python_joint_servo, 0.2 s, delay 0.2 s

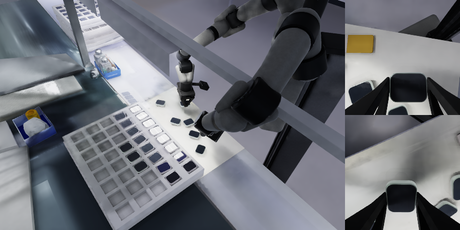R joints -44 31 -64 -91 -76 -63 -50, 368 -64 32, 0 1 -100, -49 87 0, 36. L joints -64 61 -107 -108 4 -11 -33, 194 110 60, -26 -52 -81, -89 45 -1, 47. Camera 170 806 846, 20 -67 -71, -96 -29 0
right.servo_j([-0.770, 0.546, -1.124, -1.583, -1.326, -1.094, -0.864])
right.gripper.move(0.036)
left.servo_j([-1.110, 1.071, -1.872, -1.888, 0.076, -0.185, -0.581])
left.gripper.move(0.047)

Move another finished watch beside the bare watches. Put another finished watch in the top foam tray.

right.servo_j([-0.779, 0.567, -1.207, -1.688, -1.153, -0.930, -1.042])
right.gripper.move(0.030)
left.servo_j([-1.196, 1.189, -1.848, -1.943, 0.234, -0.144, -0.610])
left.gripper.move(0.041)
